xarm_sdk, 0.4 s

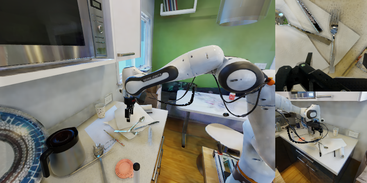R 656 -19 125, 0 1 -100, -25 97 1, 87. Camera 337 536 567, 40 -84 -36, -91 -42 0
arm.set_servo_cartesian([655.9, -19.1, 125.2, 179.3, 0.1, -165.4])
arm.set_gripper_position(850)

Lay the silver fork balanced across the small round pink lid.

arm.set_servo_cartesian([675.9, -21.9, 122.4, 180.2, -0.3, -164.6])
